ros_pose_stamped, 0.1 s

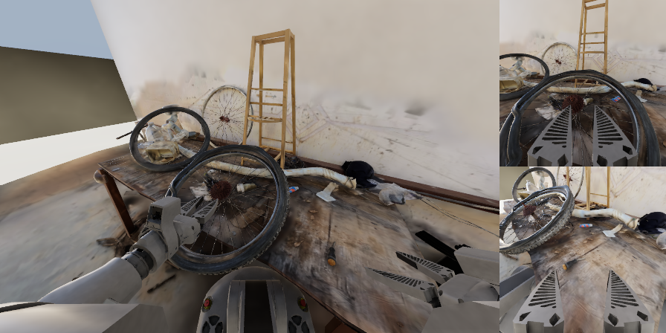R 88 -362 139, 72 24 -64, 32 -95 0, 119. L 250 175 222, 93 -26 -26, -27 -96 1, 50. Base. Camera -118 26 578, 87 0 -50, 0 -100 0
right_pose: {position: {x: 0.0876, y: -0.3618, z: 0.1386}, orientation: {x: -0.895, y: -0.147, z: -0.416, w: 0.067}}
right_gripper: {position: 0.1190}
left_pose: {position: {x: 0.2503, y: 0.1747, z: 0.2217}, orientation: {x: 0.786, y: -0.106, z: 0.603, w: 0.085}}
left_gripper: {position: 0.0499}
base: {forward: 0.0000, left: 0.0000, turn_left: 0.000}

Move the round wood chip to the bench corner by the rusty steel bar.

right_pose: {position: {x: 0.0875, y: -0.3618, z: 0.1385}, orientation: {x: -0.895, y: -0.147, z: -0.416, w: 0.067}}
right_gripper: {position: 0.1188}
left_pose: {position: {x: 0.2503, y: 0.1749, z: 0.2214}, orientation: {x: 0.787, y: -0.106, z: 0.602, w: 0.085}}
left_gripper: {position: 0.0506}
base: {forward: 0.0100, left: -0.0006, turn_left: 0.013}
